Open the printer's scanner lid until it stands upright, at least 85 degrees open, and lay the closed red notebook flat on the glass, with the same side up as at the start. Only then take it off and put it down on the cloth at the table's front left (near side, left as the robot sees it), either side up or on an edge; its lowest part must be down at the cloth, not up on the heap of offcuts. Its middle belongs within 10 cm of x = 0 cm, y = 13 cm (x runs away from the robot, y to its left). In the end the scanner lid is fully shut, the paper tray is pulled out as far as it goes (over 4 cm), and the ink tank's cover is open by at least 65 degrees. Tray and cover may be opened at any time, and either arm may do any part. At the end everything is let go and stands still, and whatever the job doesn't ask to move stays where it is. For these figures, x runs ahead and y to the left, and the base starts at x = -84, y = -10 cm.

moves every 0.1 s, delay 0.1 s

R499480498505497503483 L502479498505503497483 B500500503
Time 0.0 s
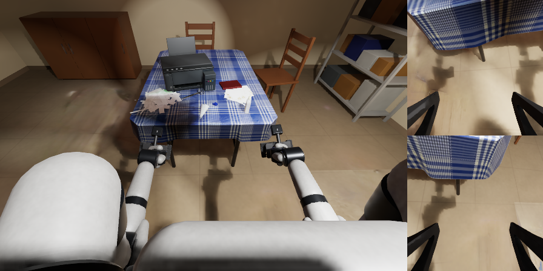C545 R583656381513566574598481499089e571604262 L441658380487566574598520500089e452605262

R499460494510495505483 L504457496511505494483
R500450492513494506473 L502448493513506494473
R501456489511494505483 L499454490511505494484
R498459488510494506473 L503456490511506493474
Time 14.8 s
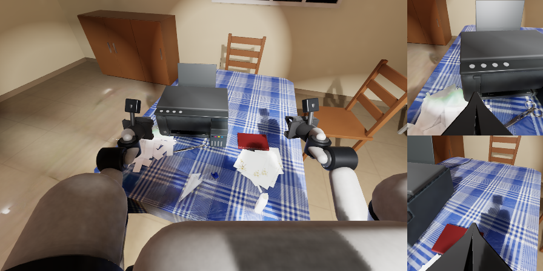C545 R581603380483525595598499518000e580606249 L448604379517525595599499483000e449606249

B517488503
B517487503
B517487504
B517487504
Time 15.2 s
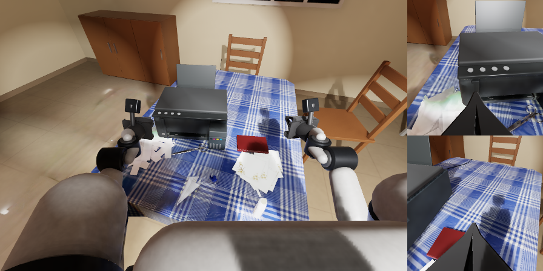C545 R581603379482525595598499519000e582606248 L448604377516525595599499484000e451606246

B517487504
B517488503
B517488504
B517488503
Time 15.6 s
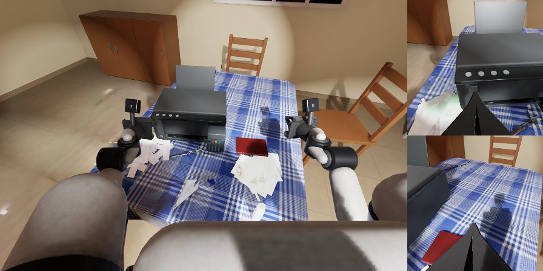C545 R582603377483525595598499518000e580606246 L448604376517525595599499483000e449607246

B517488503
B517487504
B517487504
B517487504
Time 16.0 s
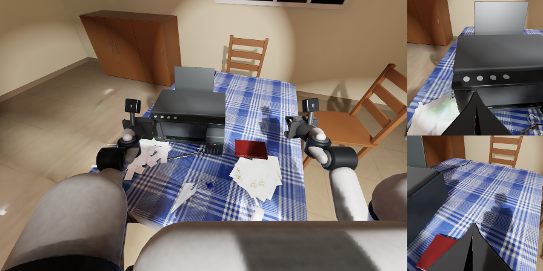C545 R581602382480525595598499521000e583605252 L448603378514525596599499486000e452605247

B517488504
B517488503
B517488503
B517487503
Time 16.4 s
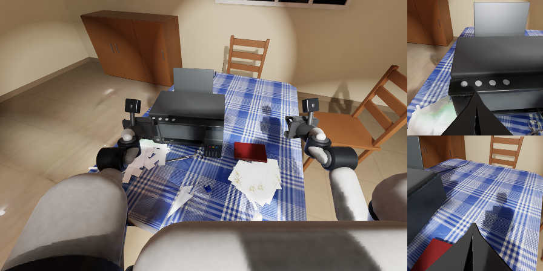C545 R587605376483525595598499518000e586608246 L454606376517525595598499483000e455609245

B517487504
B517487504
B513490502
B509493501
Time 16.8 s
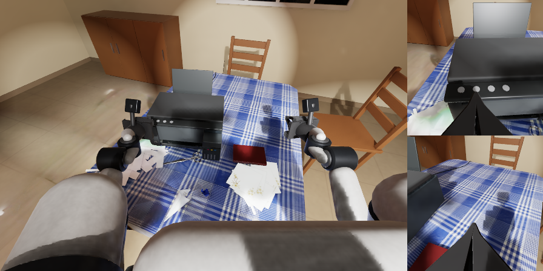C545 R577606376482525595598499519000e577610245 L444607374516525595599499483000e446610243

B506496501
hold
hold
hold
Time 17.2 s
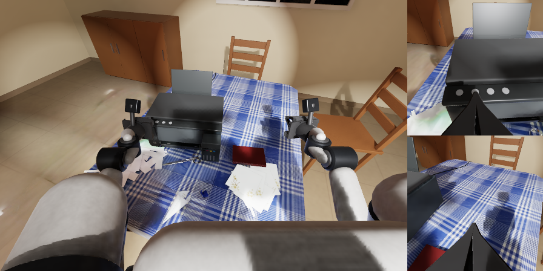C545 R580603379483525595598499517000e579606248 L447603379517525595598499482000e447605249

hold
L490503503496507502500
L479506505492513504500
L468505507491515506500
L473502508492516505500
L475504507493515504500
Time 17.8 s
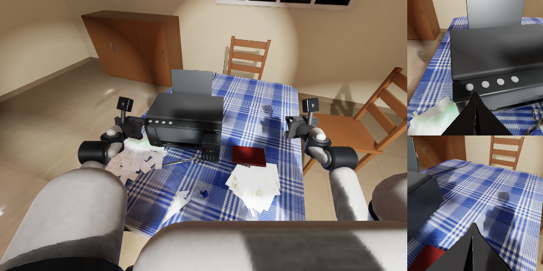C545 R580603379483525595598499517000e579606248 L440607380533536588594500465000e438600252

L478501506495513504500
L482500505496510504500
L489498503498505503500
L491498503498504502500
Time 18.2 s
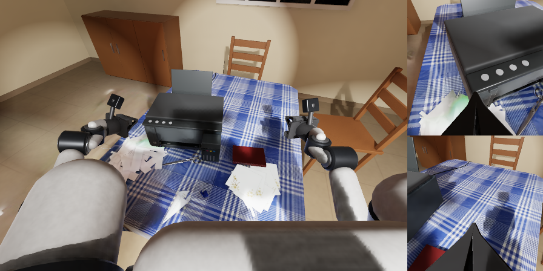C545 R580603379483525595598499517000e579606248 L432609382544544579587500451000e428592257

L492500502497506502500
L490500503497506502500
L492498503498505502500
L493500503498504502500
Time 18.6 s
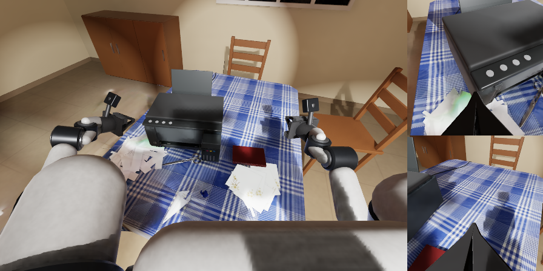C545 R580603379483525595598499517000e579606248 L429609383549547574584499445000e425588260

L492501502498504503500
L491500502498504502500
L494499502499503502500
L497498501
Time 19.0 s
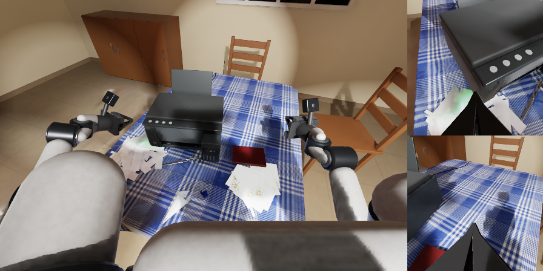C545 R580603379483525595598499517000e579606248 L426610383552550570581498441000e423585262

hold
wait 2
L502508512
L505517524
L505515526
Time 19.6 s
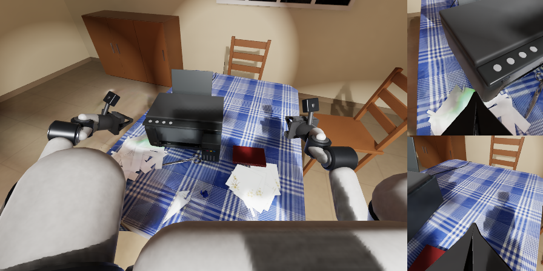C545 R580603379483525595598499518000e579606248 L426613386552551568580500440000e423583265

L509509528
L510508531
L513505527
L513500521
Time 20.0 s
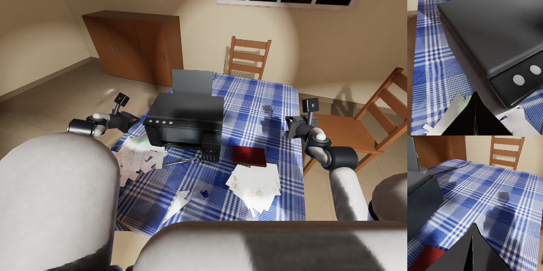C545 R580603379483525595598499517000e579606248 L429619396552552568580499440000e427582275

L512497514
L512499509
L516500505
L520500504
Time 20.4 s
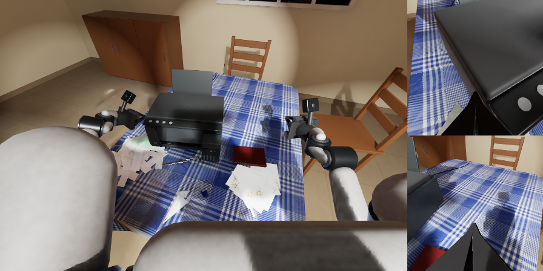C545 R580603379483525595598499517000e579606248 L434620400552551569580500440000e430581279

L520499503
L524499503
L521495502
L520491501501503498500
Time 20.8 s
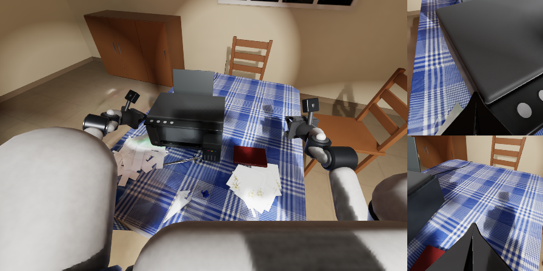C545 R580603379483525595598499517000e579606248 L435620401548553570582501443000e431582279

L520484501501504497500
L520477501502504497500
L520473502502504496500
L520471503502505496500
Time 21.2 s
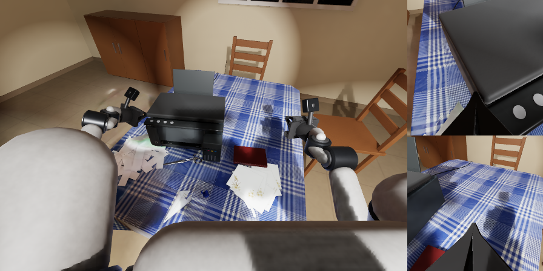C545 R580603379483525595598499517000e579606248 L436616401546554571583502444000e430581279

L520471504501505496500
L520467506502505497500
L513471505503505497500
L506476504503505497500
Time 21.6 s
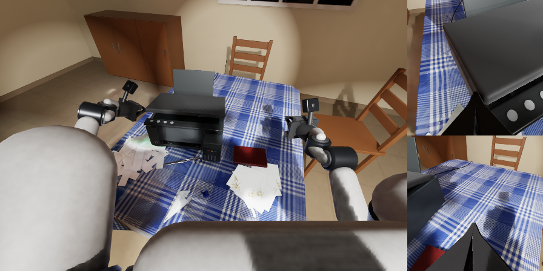C545 R580603379483525595598499517000e579606248 L436609402547554570583501444000e429579280

L495486501503504497500
L484495498503503497500
L483508493504501496500
L484517489504499496500
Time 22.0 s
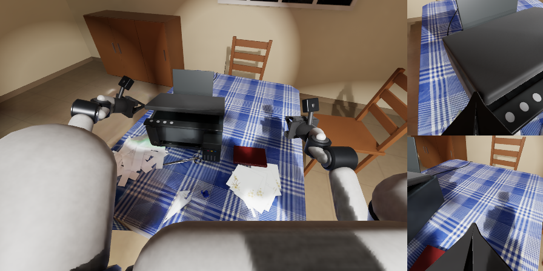C545 R580603379483525595598499517000e579606248 L434605402552549570580501440000e428579280

L493526486504500495500
L500531485504500494500
L508522491504500495500
L514513497504499495500
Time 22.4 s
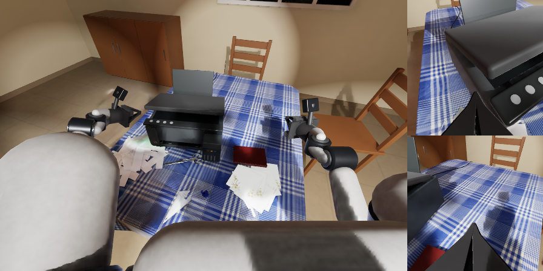C545 R580603379483525595598499517000e579606248 L431612397555541573579501439000e429583275

L517503504504499496500
L517497507503499497500
L516488509
L515483510
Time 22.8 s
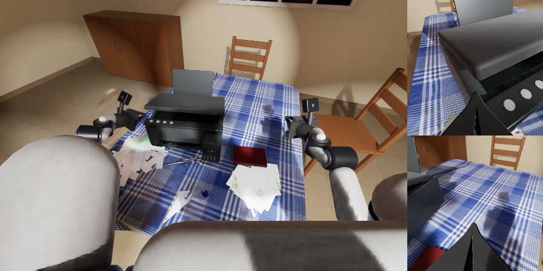C545 R580603379483525595598499517000e579606248 L436614398556536574580500440000e431586274

L510472513502498499500
L508464515503497499500
L510453522506494498500
L512444528508491498500
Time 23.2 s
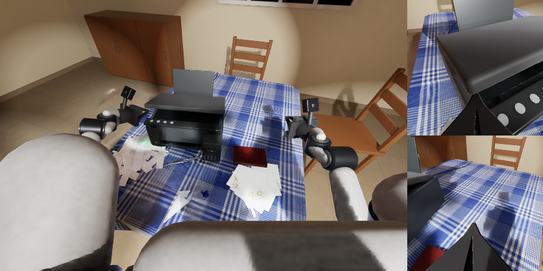C545 R580603379483525595598499518000e579606248 L439609401554538575582498443000e432586276

L515443533508488497500
L516449534506486497500
L516455537505484497500
L516457539506483498500
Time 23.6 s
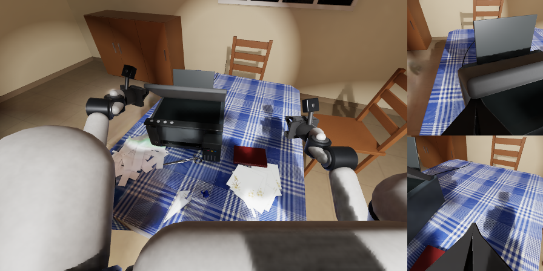C545 R580603379483525595598499517000e579606248 L441592413538531587592500460000e437584284

L514464539506485498500
L513472535505488498500
L511477530504490499500
L509484518503494499500
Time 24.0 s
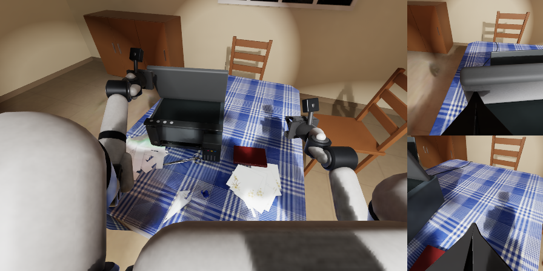C545 R580603379483525595598499517000e579606248 L444581427519526595598500481000e447579295

L509486515503496499500
L506491516503495499500
L506489517503494499500
L506490514502495499500
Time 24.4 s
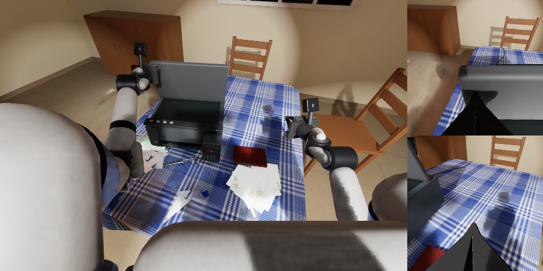C545 R580603379483525595598499517000e579606248 L445579433511524597599500488000e452574300

L506491511502497500500
L505491510502497500500
L505491509502497499500
L505491509502497499500
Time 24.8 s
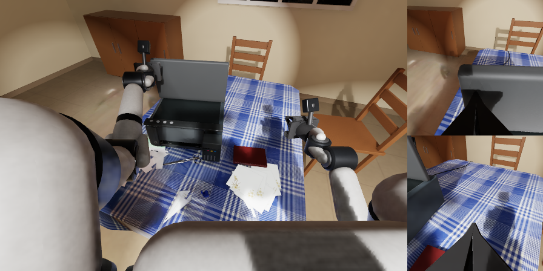C545 R580603379483525595598499517000e579606248 L446578437506523597600501493000e456570304

L505491509502498499500
L504491507
L504492504
L503493502
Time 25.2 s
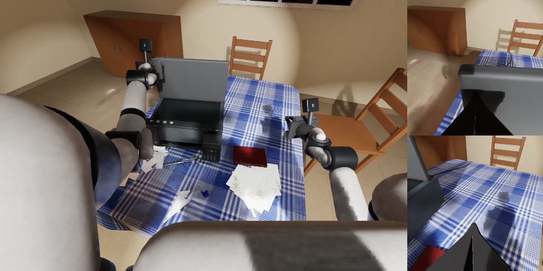C545 R580603379483525595598499517000e579606248 L446577439504522597600500496000e458567306

L502494502
L502495502
L502495501
L501496501
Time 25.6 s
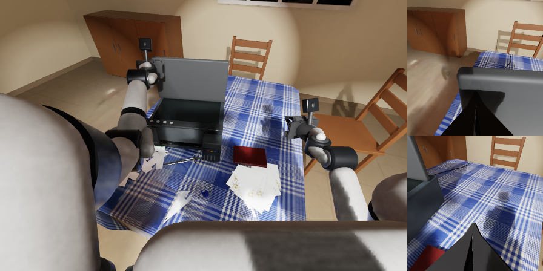C545 R580603379483525595598499517000e579606248 L447576440504522598600500496000e458566306

hold
hold
hold
hold
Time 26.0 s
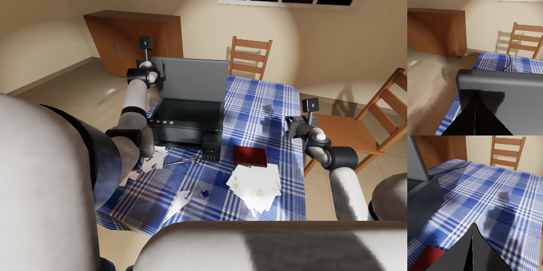C545 R580603379483525595598499517000e579606248 L447575440504521598600500496000e458567306

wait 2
R501503499498497499500 L501504485498500500500
R501505498496494498500 L503508470497501500500
R502507497495494498500 L502517465496502500500
R501506497495493498500 L504530466492503500514
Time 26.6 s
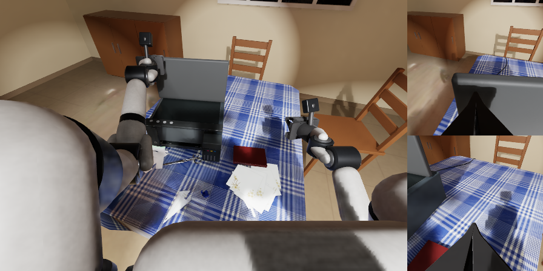C545 R580604378479528594597498522000e581605248 L450571434506520598600500494000e457574302

R500506497495492497500 L514528467491504500509
R502506498496494497500 L519517473494504500507
R501506498496494498500 L522513477495504501508
R501506497495493498500 L526516478493504501509
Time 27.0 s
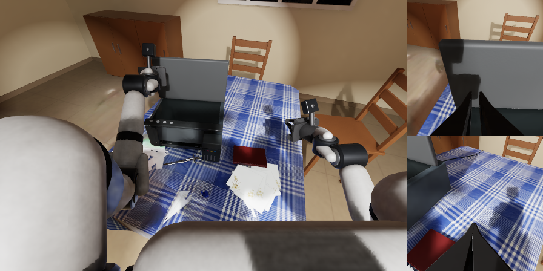C545 R580606377472535590595495532000e586602248 L455577422510528596599499490011e454584294

R501505497495493497500 L530519477492505500506
R501505497496494497500 L530517477493505499511
R501506497496494498500 L530515478493505499511
R502506497495493498500e517488502 L532516478492505500506
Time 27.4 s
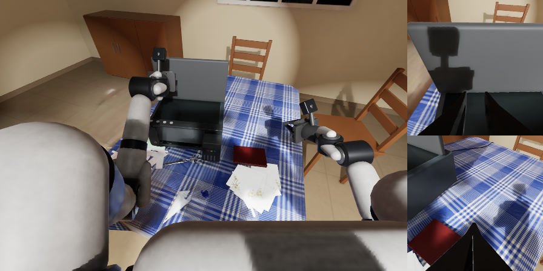C545 R580609376465541584591494541000e591599249 L466581414516535592599498484024e455588291

R502503499497496499500e514490502 L521512486495503500500
R502501499497496498500 L522511486496503499511
R501504498496494498500 L527513481494504499511
R501505498496493498500 L535514477492506499506
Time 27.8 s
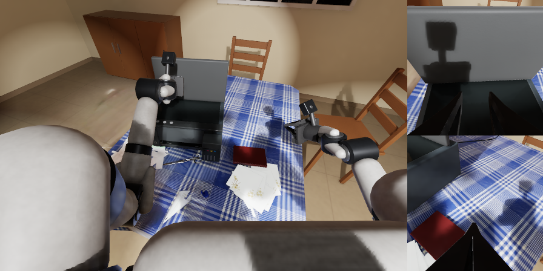C545 R581610375461546580588494547000e596595249 L475584408519541589598498480035e456590289

R500503499498496499500 L523511485495504499500
R499503498497496499500 L521510485495503500510
R499503498497494498500 L527513481494504500510
R499505498496493497500 L536513478493506499506
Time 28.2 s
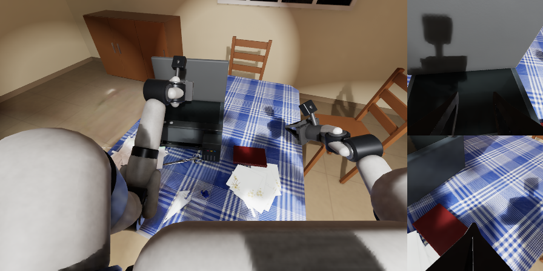C545 R581612374457551575585493553000e599592250 L485586402523547585597497475044e459592288

R499504498497495498500 L522511485495504499500
R499504498497495499500 L520510485495503499511e514507495
R499505498497494498500 L527511480494504499511e517508495
R499506498496493497500 L536512477493506499506
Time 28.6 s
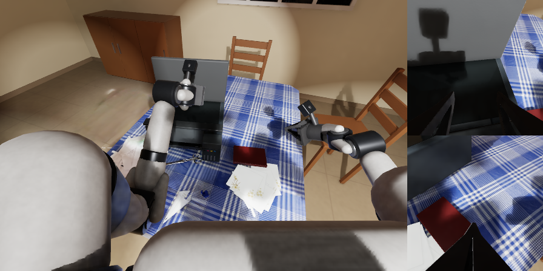C545 R581614373453555569580494559000e602589252 L494589396527552581596495471055e463594287

R499503499497495498500 L524510484495504499500
R501502499498495498500 L520509485495503499511
R500504498497494498500 L526511481494504500511
R500507497496493497500 L535512477493506499506
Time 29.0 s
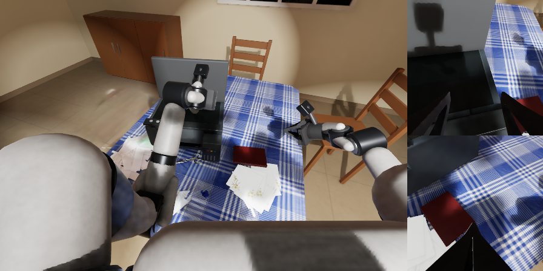C545 R581615372449559563576495565000e605586253 L504591390532557576594493467065e468595286

R501503499498496497500 L523509484495504499500
R501503499498496497500 L520509484495503499510
R500505497496494497500 L527511480494504500510e520505494
R501506497495493497500 L535512476493506499506
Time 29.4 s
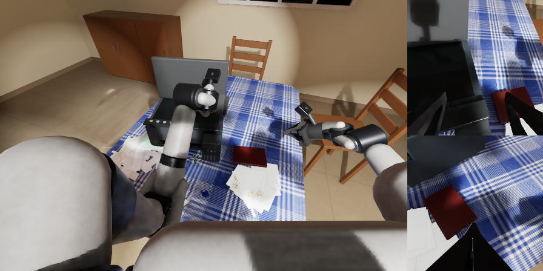C545 R581617371447563557571496571000e607583255 L514594384535561571592491463074e473596285

R502502499498495498500 L523508484495504498500
R501503499498495498500 L520510486495504499511
R499507497497494497500 L527516482494505500511
R500507498496494497500 L532518479493506500506
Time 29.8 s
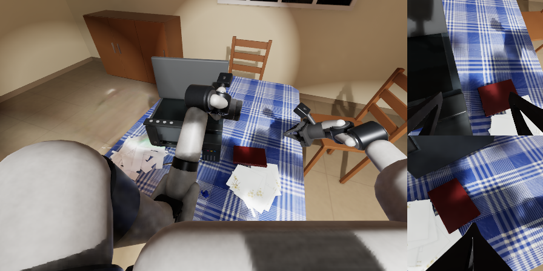C545 R581619370445567550565497576000e609580257 L524595378540564566590487458084e479597284

R499508499497494497500 L528526482491505500500
R499510499497494497500 L525530486491505500500
R498511498497495498500 L523529486492505500500
R498512499498496498500 L519532490494505500500e506504492
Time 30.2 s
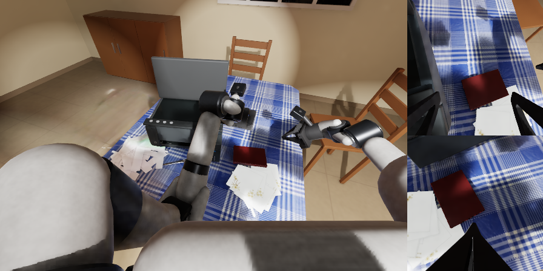C545 R580623369444571542559499581000e610577260 L535603373544570556587483453087e483597282

R496514500499497498500 L516536493495504499500
R494516500498497499500 L515541492494504499500
R492518500 L510542492495503500500
R492518501 L508541493497503500500
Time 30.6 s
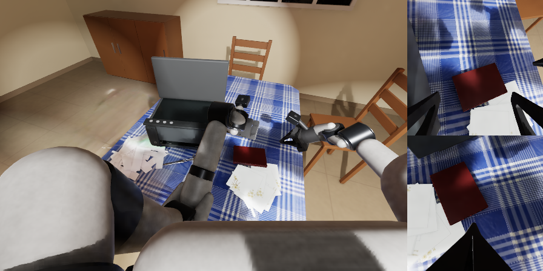C545 R579629369444574538556500583000e609577262 L540615372546572552585481451087e484598280

R491519502500498500500 L505543493497503500500
R494513502 L503533492496502500500
R495509503 L501526493497501501500
R495508503 L501523495
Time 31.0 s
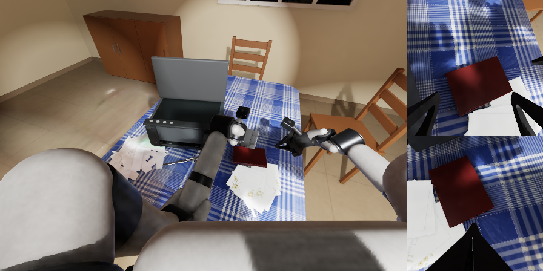C545 R577635369443574536554501584000e607580263 L542626372547573549584479450087e483600279

R494511502 L500526494
R495510501 L500525493
R496507502 L498525491497501501500
R497506502 L499520492
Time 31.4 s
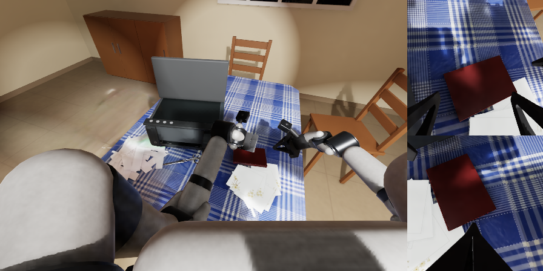C545 R576638369443574536554501584000e605581264 L543632372548573550584480449087e482600278

R496506502 L500516494
R497505502 L500517494
R496505502 L500516494
R497505502 L499517494
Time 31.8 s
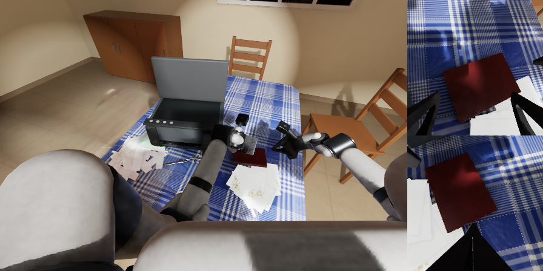C545 R575640369443574536554501584000e605582264 L543635372548573550584480449087e482600277

R497503501 L499514493
R498501502 L498511493
R499501502 L499508494
R499501501 L499508495
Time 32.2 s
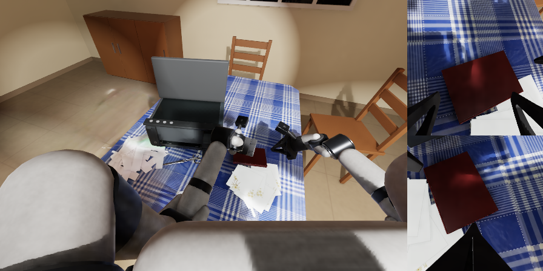C545 R574641369443574536554501584000e604582264 L543637372548573549584480449087e481601277

R499501501 L499508495
R498501501 L499508495
L499507495
L499505497
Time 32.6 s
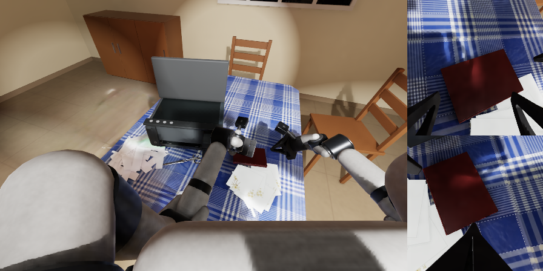C545 R574642370443574536554500584000e604582264 L543638371548573549584479449087e481601277

L500502498
hold
hold
R501511500 L500511500
R502520499 L500519500
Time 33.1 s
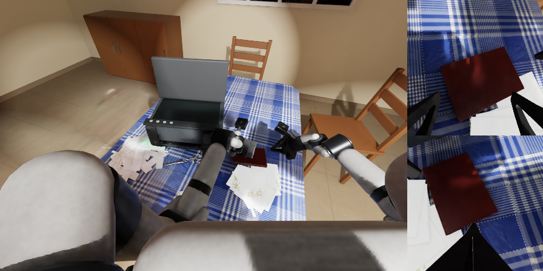C545 R574642370443574537554500584000e604583264 L543639370548573548583479449087e481601276

R501523497 L499523498
R499513498 L499513499
R499509499 L500509500
R499510499 L500509501
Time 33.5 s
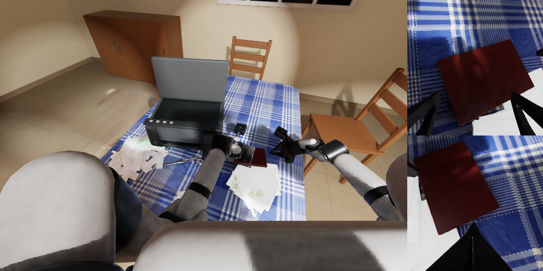C545 R575648370444574537554500584000e602584265 L543646370548574548583479449087e481601276

R500513498 L500510500
R499510499 L500508500
R500508499 L500507501
R500507500 L499508501
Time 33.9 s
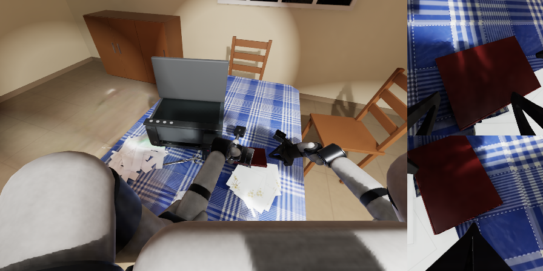C545 R575653369444574536554500584000e600586266 L543650370548574548583479449087e481602275

R500507500 L500507500
R499506500 L500506500
R499503500 L500504500
hold
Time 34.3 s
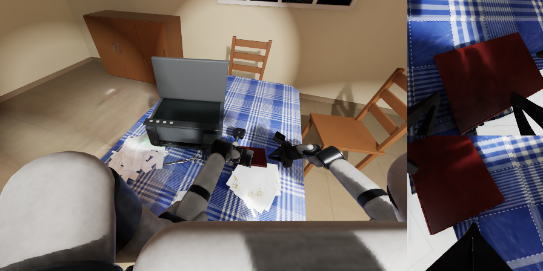C545 R575655369444574536554500584000e599586266 L542652370548574548583479449087e481602275

hold
hold
R499502500 L500501501
R499504500 L500503501
R499505500 L500505500
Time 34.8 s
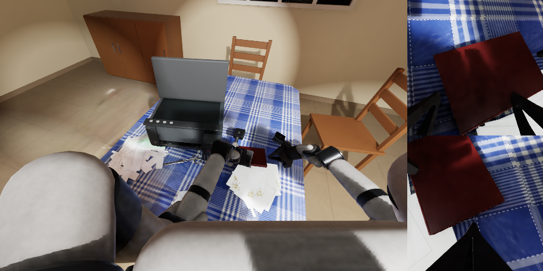C545 R575655370444574537554500584000e599587267 L542653370548574548583479449087e481602275

R499505499 L499505500
R499504500 L499504500
R500504500 L500505500
R500506499 L501505500
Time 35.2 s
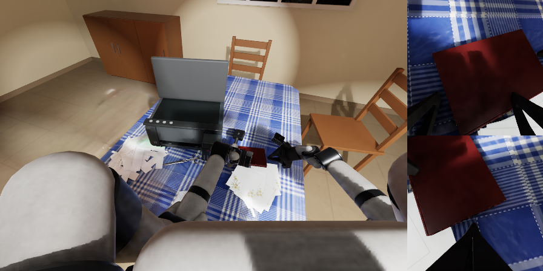C545 R575657370443574537554500584000e598587267 L542654370548574548583479449087e481602275

R500500500 L500500500
R500500500500500500500 L500500500500500500500
L502497500
L502497499
L501497498
L501498498
